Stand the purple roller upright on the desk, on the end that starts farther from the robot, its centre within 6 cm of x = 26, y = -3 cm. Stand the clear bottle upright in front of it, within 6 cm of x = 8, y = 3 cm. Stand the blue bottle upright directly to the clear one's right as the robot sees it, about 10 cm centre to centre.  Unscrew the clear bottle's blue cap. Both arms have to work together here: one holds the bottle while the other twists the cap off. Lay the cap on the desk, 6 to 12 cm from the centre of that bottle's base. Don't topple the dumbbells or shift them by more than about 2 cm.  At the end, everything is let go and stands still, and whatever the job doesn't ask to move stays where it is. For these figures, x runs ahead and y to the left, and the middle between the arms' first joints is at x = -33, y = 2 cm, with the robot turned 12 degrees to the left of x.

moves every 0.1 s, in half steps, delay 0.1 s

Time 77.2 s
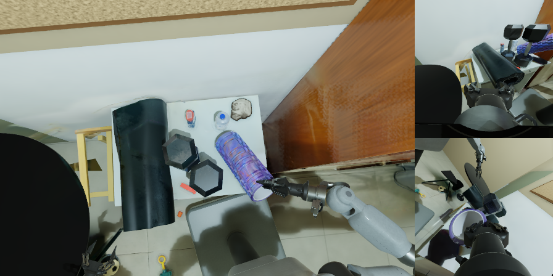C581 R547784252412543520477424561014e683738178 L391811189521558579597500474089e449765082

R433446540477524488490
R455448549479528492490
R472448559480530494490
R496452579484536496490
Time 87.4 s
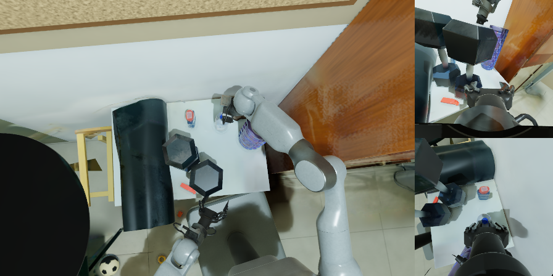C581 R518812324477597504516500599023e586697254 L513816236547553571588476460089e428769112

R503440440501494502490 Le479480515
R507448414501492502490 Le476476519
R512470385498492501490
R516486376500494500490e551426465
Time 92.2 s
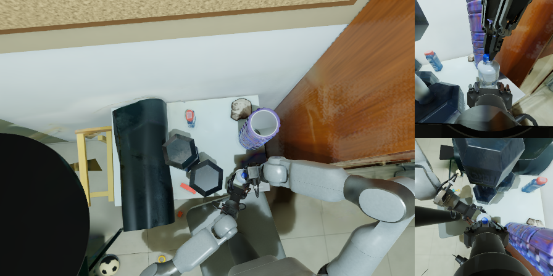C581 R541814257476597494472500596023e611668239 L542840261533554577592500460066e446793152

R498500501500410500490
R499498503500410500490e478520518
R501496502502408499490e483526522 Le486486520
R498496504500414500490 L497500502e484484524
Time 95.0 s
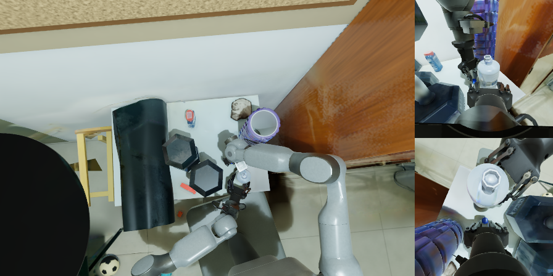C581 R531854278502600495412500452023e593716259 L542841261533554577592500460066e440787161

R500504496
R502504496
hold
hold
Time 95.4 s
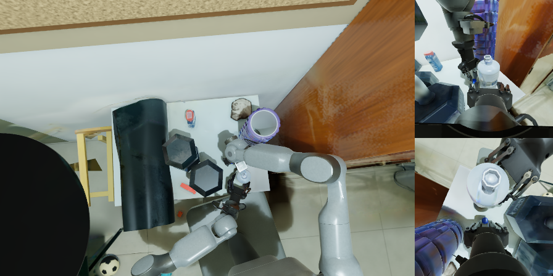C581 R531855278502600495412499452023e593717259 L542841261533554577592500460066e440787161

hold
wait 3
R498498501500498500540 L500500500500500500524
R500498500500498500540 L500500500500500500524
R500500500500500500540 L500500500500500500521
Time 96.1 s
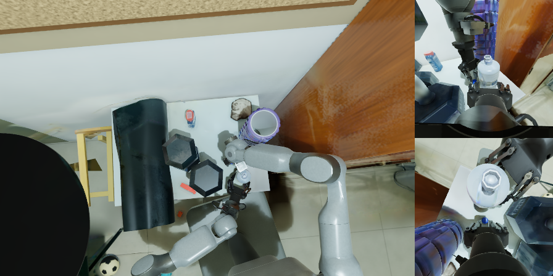C581 R532855277502600495413500451047e593717259 L542840261533554577592500460082e440787161

R498500501500500500525 L501502497498500501507
R498500501501500502511
R498500501501500502505
hold
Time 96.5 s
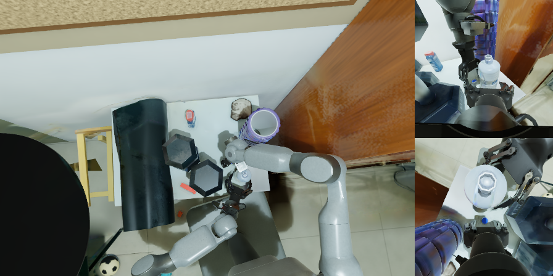C581 R532855277502600495413499451072e594717259 L542841261533554577592500461089e440787161

hold
hold
R501488502
R501476502
R497446507500506500500 L498496497
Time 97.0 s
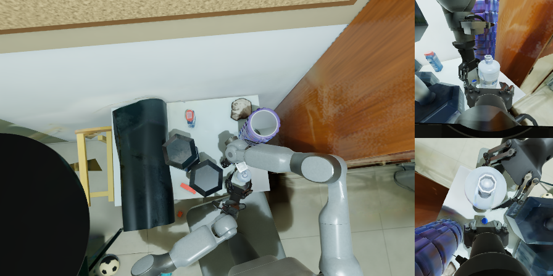C581 R532853277502600495413499451072e594714259 L542841261533554577592500460089e440787161

R495424508499508498500 L496494493
R485398521497520502500 L491490485
R478386530495532503500 L484486474
R472392547493542504500 L481474458
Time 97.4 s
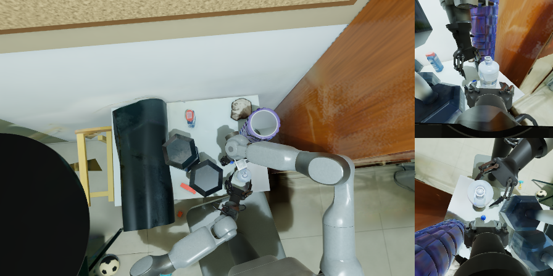C581 R530836278501600491406497465072e596707258 L541838258533554577592500461089e438785159

R465404554491550505500e511480496 L479462445
R460424557492554507500e507502500 L480460444
R455436553490556511500 L485464448
R455452553487556510500 L489476462
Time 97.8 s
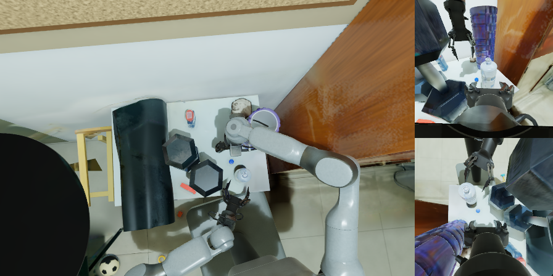C581 R522819288491598485400492502072e597703257 L537831249533554577592500461089e433782154

R451458558487556510500 L492486475
R441466557489554513500 L494496487e487484501
R436468557490552515500 L498502492e490488506
R434474556491552517500
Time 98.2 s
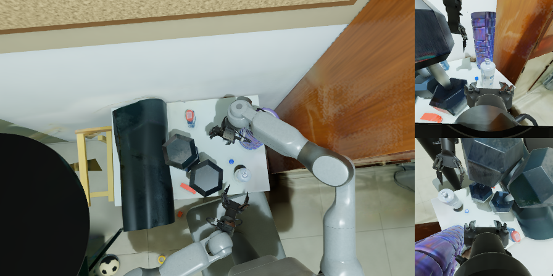C581 R510811299476595483410485542072e595707258 L536829245533554577592500460089e431780152

R429478557491552517500
R430488554491552520500e490540506
R432492553491552520500e494542506
R439500546491554520500
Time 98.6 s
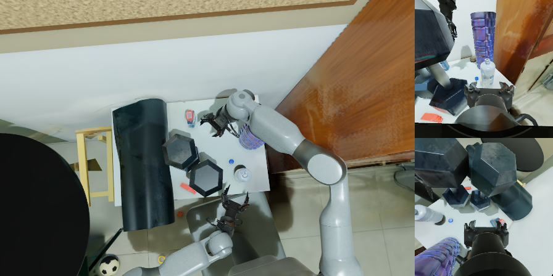C581 R496807310458590490435478573072e593712259 L536829245533554577592500460089e430779152

R448504545490556518500
R460512534488554514500 Le494490509
R469516530487554513500 Le492490510
R478520522487556513500
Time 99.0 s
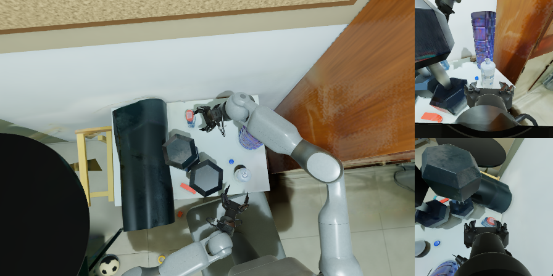C581 R487808320447585504473478594072e594718259 L536829245533554577592500460089e430778153

R486522520486556511500
R492526514485556509500
R494526513485556509500
R495530508485552509500
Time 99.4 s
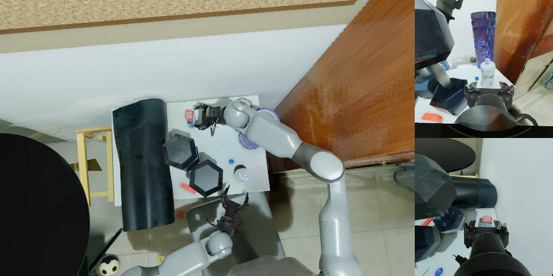C581 R484812325446582520516487598072e597725259 L536829245533554577592500460089e430778153

R498534508485550509500
R497534507485542507500e492520498
R497534502487534506500e484504500
R495526508494520501500
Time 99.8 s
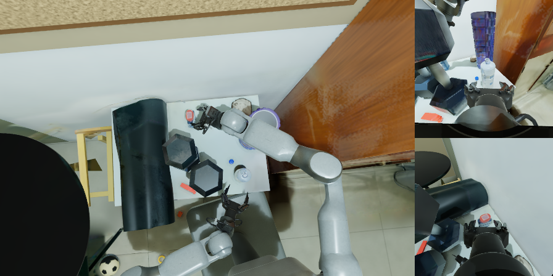C581 R484818328449581528547498588072e598732259 L536829245533554577592500460089e430778154

R491520505498510501500 Le495492508
R494514501 Le495492508
R495506496e491490501
R496500498e494486501
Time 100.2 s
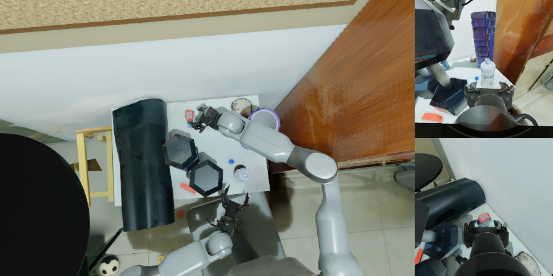C581 R483820328450581530551500586072e595732259 L536829245533554577592500460089e429777155

hold
hold
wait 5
R495508503
R490518506
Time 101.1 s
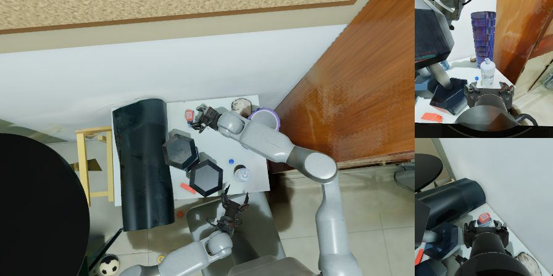C581 R483820329450581530551499586072e593731259 L536829245533554577592500460089e429777155

R482536509
R476550510e445508494
R479544508e448502494
R488530507
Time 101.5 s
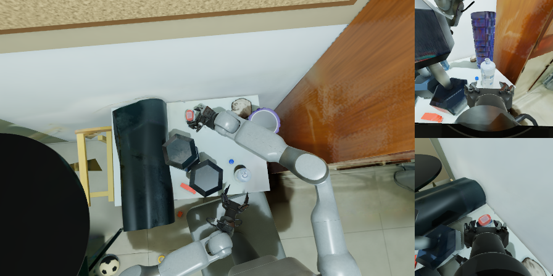C581 R479828331450581530551500586072e588733258 L536829245533554577592500460089e429777155

R492510507
R497508499
R501506497
R502504499
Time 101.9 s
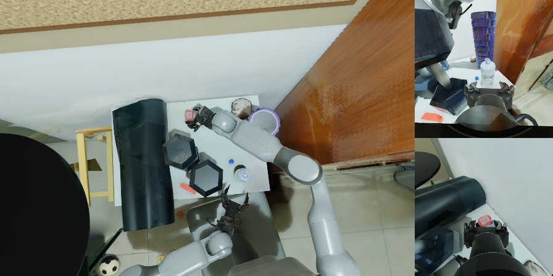C581 R478829332450581530551499586072e584733258 L536829245533554577592500460089e429777155

R502504499
R502504499
hold
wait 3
R500500500498500501460
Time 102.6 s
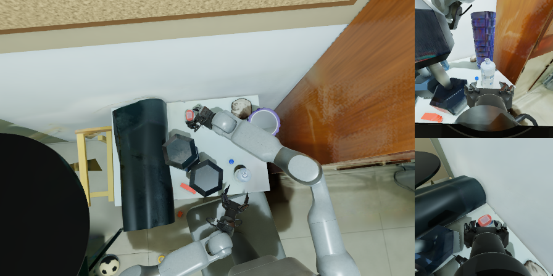C581 R478829331450581530551499586072e584733258 L536829245533554577592500460089e429777155

R500500500500500500460
R501500502500500500460
R499500498500500500460
R500500500500500500460
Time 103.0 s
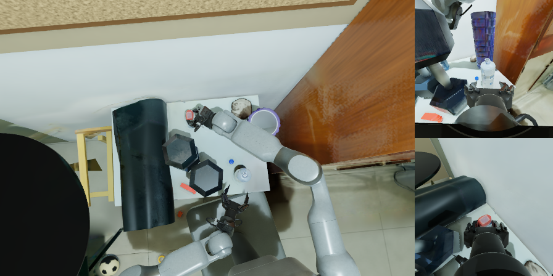C581 R478829332450581530551499586054e584733258 L536829245533554577592500460089e429777155

R500500500500500500460e496490500
R500490500e497480502
R502480499
R504450495501494497490
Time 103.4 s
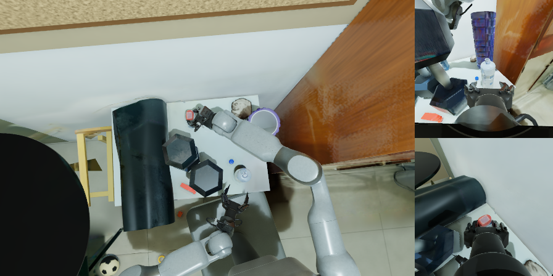C581 R478829331450582529550499586054e585730258 L536829245533554577592500460089e429777155

R509422495501488497490
R522396487504476495490
R537390473505466492490
R546396456504460488490e538380493
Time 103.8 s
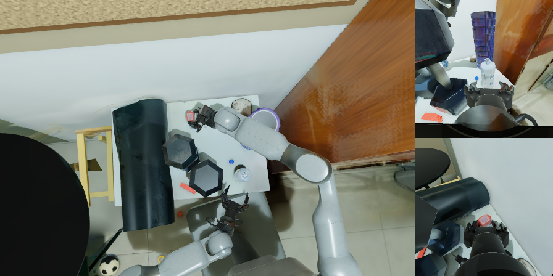C581 R482814324450584521534497594054e589717258 L536829245533554577592500460089e429777155

R549400449506458487490e530376484
R549404438510460485490
R545404431508464486490
R541406417506468487490
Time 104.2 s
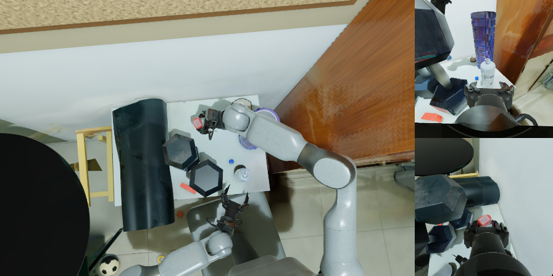C581 R491797310455589510506492600054e596696255 L536829245533554577592500460089e429777155

R539408413507472489490e531390455
R543416409506478491490e535390446
R547424408508482490490
R550448421509492495490
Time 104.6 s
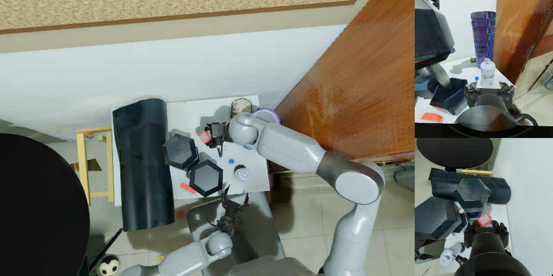C581 R500783292461592506488488599054e604679247 L536829245533554577592500460089e429777155

R553470433507500500490
R562504448506508506490e564458459
R568528461506514510490e562466460
R586558481506524513490
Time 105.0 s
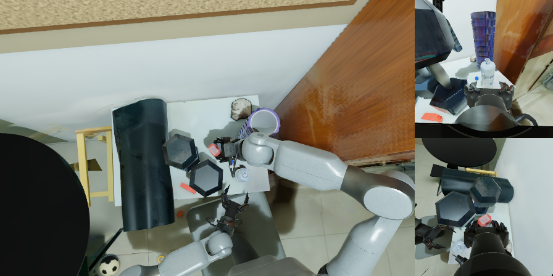C581 R510783282459590513492482598054e617673241 L536829245533554577592500460089e429777155

R592576486503530517490
R596586489500534519490e597548495
R596588484496534521490e596556493
R602574480494536520490
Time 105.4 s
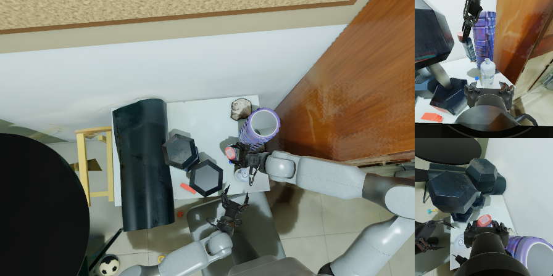C581 R528798281452584526516479596054e634679237 L536829245533554577592500460089e429777155

R607562473491538520490
R607538456487536517490
R609522444484536517490
R591516442485530514490e625572406
